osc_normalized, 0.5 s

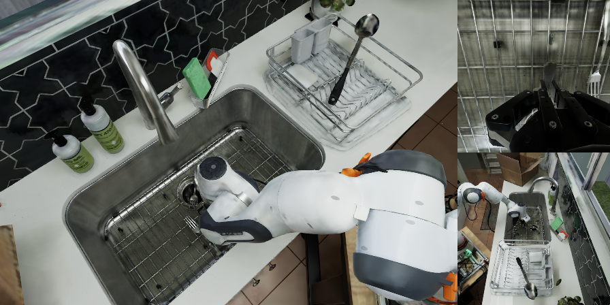R 584 -197 51, 1 0 -100, 74 67 1, 14. Camera 514 107 1043, 4 -47 -88, -100 -7 -1

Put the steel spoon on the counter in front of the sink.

[0.000, 0.000, 0.000, 0.000, 0.000, 0.000, 1.00]
